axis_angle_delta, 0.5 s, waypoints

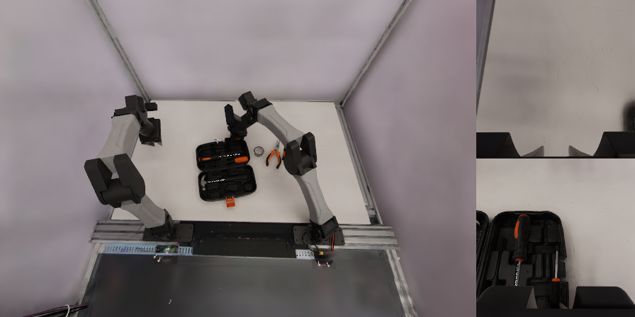R 426 53 79, -9 72 -69, 99 16 4, 9. L 348 386 128, 39 6 -92, 14 -99 0, 30. Camera -123 14 843, 49 1 -87, 2 -100 0

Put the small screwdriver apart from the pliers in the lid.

right position: -0.4 0.8 -1.7; rotation: 0.49 0.64 0.59 1.8; gripper: 0.0
left position: 0.0 0.0 0.0; rotation: -0.36 -0.33 0.87 0.1; gripper: 3.0
